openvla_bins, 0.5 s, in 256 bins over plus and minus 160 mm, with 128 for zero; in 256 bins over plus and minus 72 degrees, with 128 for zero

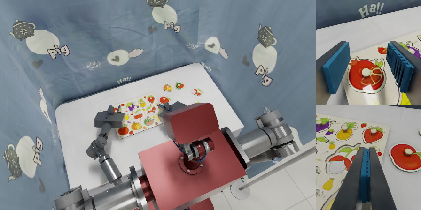R 14 10 1239, -56 -28 78, 77 -53 36, 0. L -244 15 1219, 4 -51 86, 100 4 -2, 42. Camera 1116, 2 -52 -85

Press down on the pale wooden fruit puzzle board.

127 139 146 128 128 128 0 124 136 141 128 128 128 142
